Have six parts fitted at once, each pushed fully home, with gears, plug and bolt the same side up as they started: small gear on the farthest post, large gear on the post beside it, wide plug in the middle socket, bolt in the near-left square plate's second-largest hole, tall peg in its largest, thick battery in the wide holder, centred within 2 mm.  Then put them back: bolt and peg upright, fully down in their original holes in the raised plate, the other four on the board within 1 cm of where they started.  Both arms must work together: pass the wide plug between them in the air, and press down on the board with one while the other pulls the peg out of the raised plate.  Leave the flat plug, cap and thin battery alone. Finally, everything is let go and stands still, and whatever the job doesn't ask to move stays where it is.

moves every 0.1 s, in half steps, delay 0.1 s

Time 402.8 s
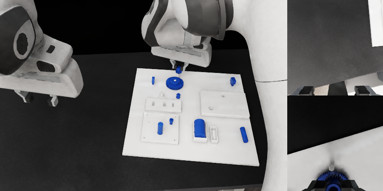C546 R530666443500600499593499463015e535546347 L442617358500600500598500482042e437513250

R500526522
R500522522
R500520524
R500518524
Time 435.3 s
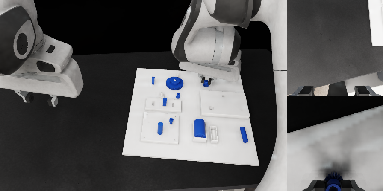C546 R554674435500600500593500463015e547544349 L442617358500600500598500482042e437513250

R500506500
R500506498
R500506498
R500500500
R500494500
R500494500500500500517
R500494500500500500517
R500494498500500500517
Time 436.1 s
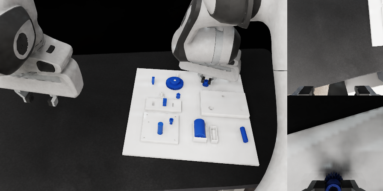C546 R554674435500600500593500463031e547544349 L442617358500600500598500482042e437513250

R500494498
R500492500
R500490500
R500490498
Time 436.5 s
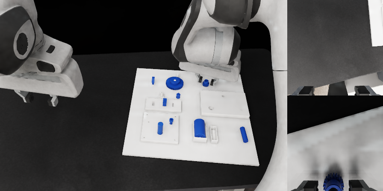C546 R554674435500600500593500463032e547545350 L442617358500600500598500482042e437513250

R500474494
R501458490
R499434490
R499412486
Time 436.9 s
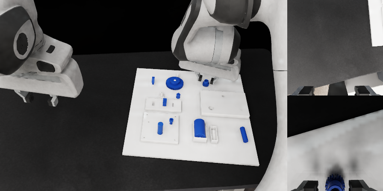C546 R554672436500600502593501463032e547543348 L442617358500600500598500482042e437513250

R471414482
R446424478
R438446473496500496500
R424470470494502494500
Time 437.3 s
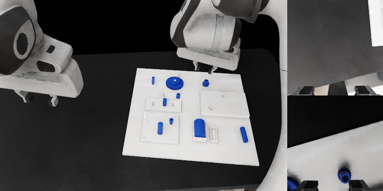C546 R548662438497600502593504464032e546539345 L442617358500600500598500482042e437513250

R420486472495502492500
R416494473495502492500
R441494479495504492500
R447502484497504492500
